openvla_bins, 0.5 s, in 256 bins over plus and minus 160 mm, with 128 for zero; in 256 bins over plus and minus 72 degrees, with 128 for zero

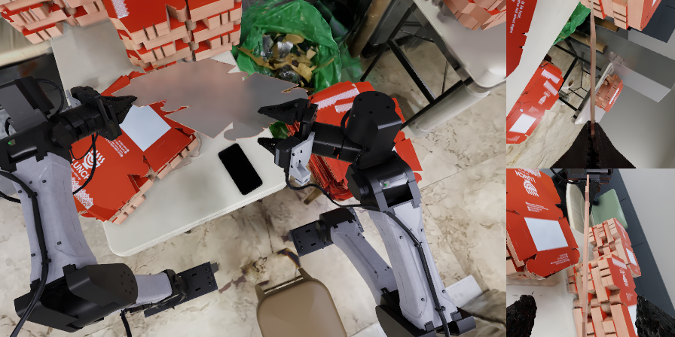R 22 -79 508, -93 -25 28, 1 -76 -65, 65. L -272 -154 595, 53 -55 65, 0 -76 -64, 1. Camera 984, 0 -27 -96

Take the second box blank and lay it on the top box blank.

163 143 134 119 133 134 255 124 131 125 128 128 126 0
